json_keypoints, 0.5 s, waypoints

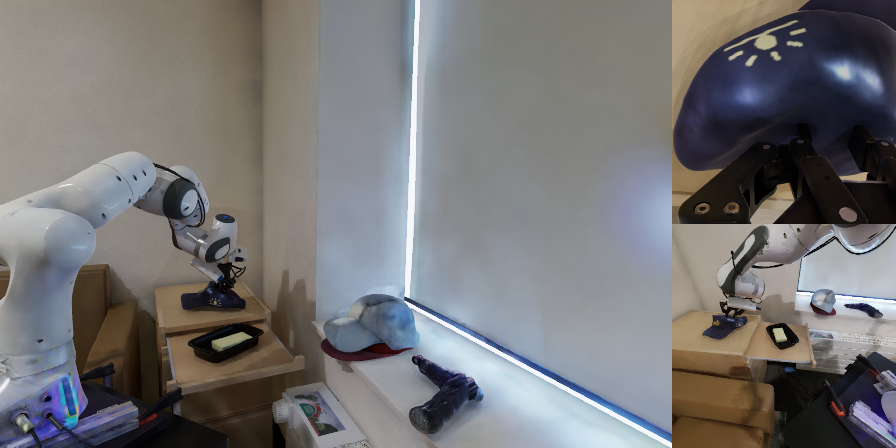R 785 305 60, 30 38 -88, 2 92 40, 35. Camera -373 -812 524, 88 46 -13, 47 -88 2
{"arm": {"points": [748.6, 259.7, 165.2, 784.5, 279.5, 49.1, 785.5, 330.2, 71.2]}}

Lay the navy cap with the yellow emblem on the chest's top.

{"arm": {"points": [747.1, 256.0, 189.1, 782.1, 250.9, 62.1, 784.2, 351.0, 105.6]}}
